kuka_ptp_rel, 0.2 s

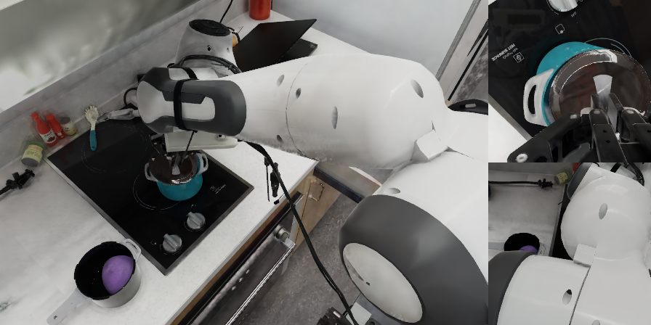R joints -10 22 -2 -102 22 129 6, 678 -86 110, 18 25 -95, 49 82 31, 12. Camera 232 193 767, 39 -46 -80, -76 -65 0

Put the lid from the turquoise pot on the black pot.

PTP_REL {A1 -0.02, A2 -0.26, A3 -0.02, A4 -0.11, A5 -0.04, A6 -0.16, A7 0.02}
GRIP(0.5)
